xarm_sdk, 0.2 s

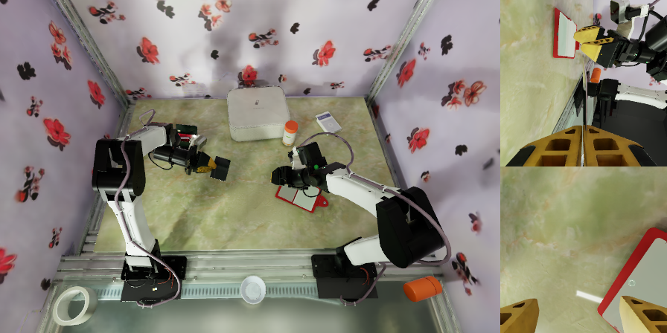R 281 -117 70, 31 52 -80, 7 -85 -52, 55. L 304 121 136, -18 -95 -26, -3 -26 97, 1. Camera -113 -2 851, 50 -1 -86, -1 -100 0
right.set_servo_cartesian([281.4, -117.2, 69.5, -146.7, -17.2, -6.2])
right.set_gripper_position(507)
left.set_servo_cartesian([304.2, 120.6, 136.2, 105.0, 1.2, -10.4])
left.set_gripper_position(5)

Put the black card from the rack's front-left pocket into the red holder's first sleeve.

right.set_servo_cartesian([276.4, -98.1, 74.4, -145.2, -27.7, 6.2])
right.set_gripper_position(556)
left.set_servo_cartesian([304.1, 120.6, 136.2, 105.0, 1.2, -10.4])
left.set_gripper_position(3)
